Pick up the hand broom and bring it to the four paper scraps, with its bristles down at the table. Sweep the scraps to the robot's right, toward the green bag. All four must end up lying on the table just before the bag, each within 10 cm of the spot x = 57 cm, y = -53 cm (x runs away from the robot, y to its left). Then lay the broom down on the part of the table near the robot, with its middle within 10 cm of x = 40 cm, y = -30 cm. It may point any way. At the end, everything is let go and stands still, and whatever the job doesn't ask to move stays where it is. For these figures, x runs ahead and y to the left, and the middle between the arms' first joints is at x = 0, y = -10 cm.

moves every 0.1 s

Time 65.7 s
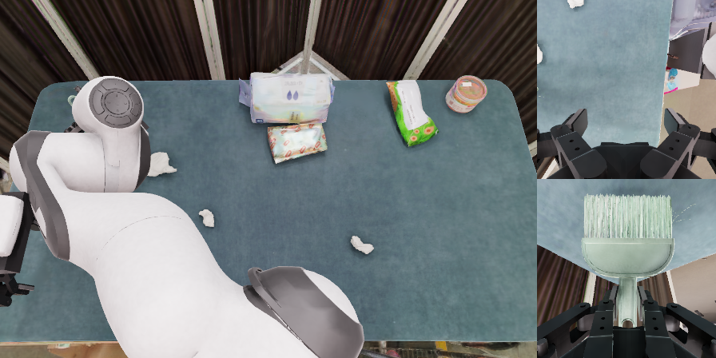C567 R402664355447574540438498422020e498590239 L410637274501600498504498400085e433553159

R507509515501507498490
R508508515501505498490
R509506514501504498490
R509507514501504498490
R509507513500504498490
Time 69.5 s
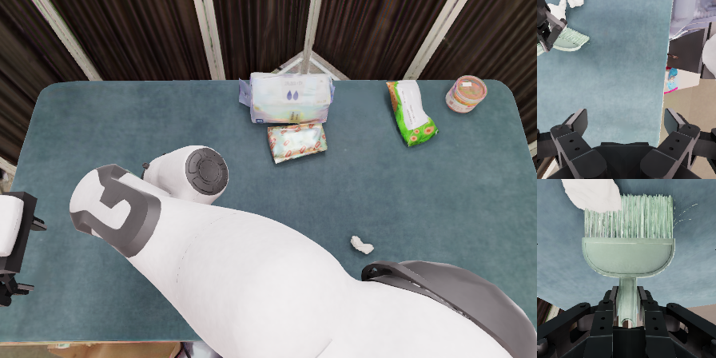C567 R433679319443579522465502406021e522564237 L410637274501600498504498400085e433553159

R548501458498483500490
R549501461498483500490
R550501462498482500490
R548500464499483501490
R551500467499483501490
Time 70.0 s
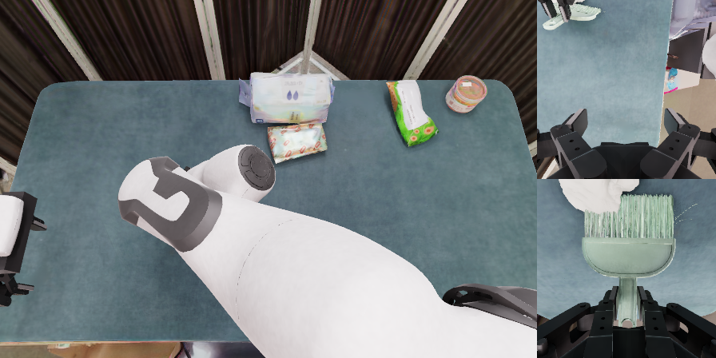C567 R448679309440580508488501401021e532557232 L410637274501600498504498400085e433553159

R552500470499483501490
R553500473499484501490
R556501476499484500490
R557500479499484500490
R555500481499485500490
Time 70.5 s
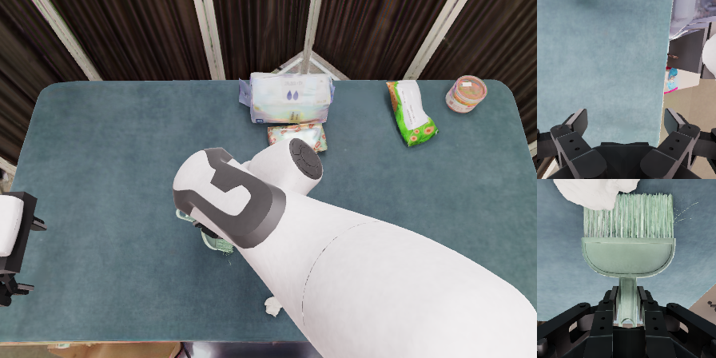C567 R465679302440580495509501400021e540553228 L410637274501600498504498400085e433553159

R556500484499486501490
R555500487500487501490
R553500489500488501490
R553500491500489501490
R552499492499490501490
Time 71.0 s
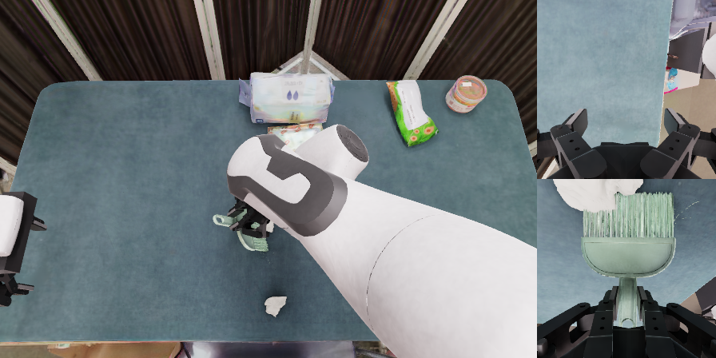C567 R484680301442580486524501403021e546551226 L410637274501600498504498400085e433553159

R550499494499491501490
R550499496499492502490
R550499498500492502490
R548499500500493502490
R548498503500493502490
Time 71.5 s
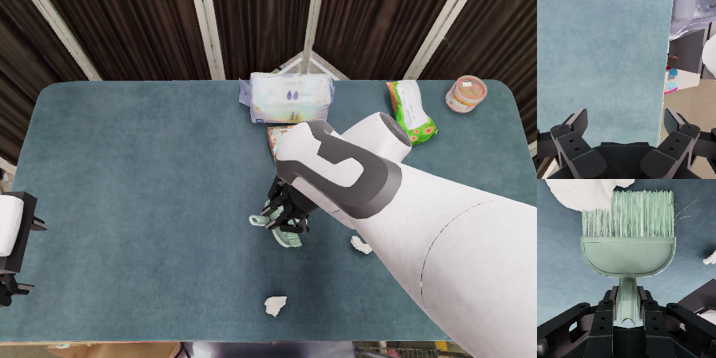C567 R502680301444581480533500406021e550550227 L410637274501600498504498400085e433553159

R547498505500494502490
R545497508499494502490
R544498511499495503490
R543499513499495503490
R542501515499496503490
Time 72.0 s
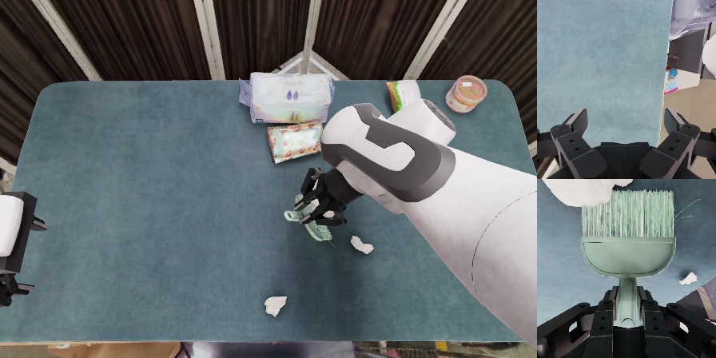C567 R518679304446581478538500408021e554551227 L410637274501600498504498400085e433553159

R542504517499496503490
R542505518499496503490
R541506518499496503490
R541506520498496503490
R542505521498497503490
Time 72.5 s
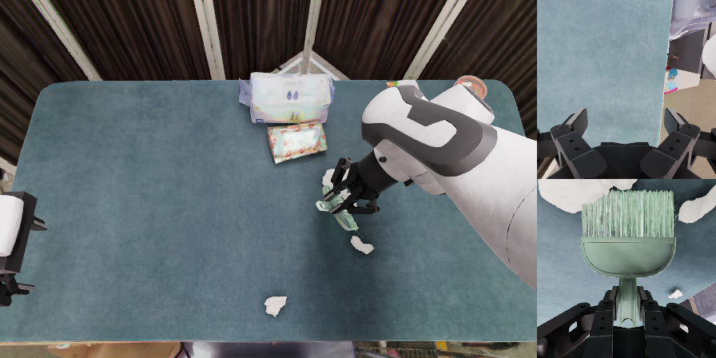C567 R536679310446581476541500409021e559553233 L410637274501600498504498400085e433553159

R541505521499497503490
R542505522499497503490
R542505522499497503490
R540504522499498502490
R541505523499498502490
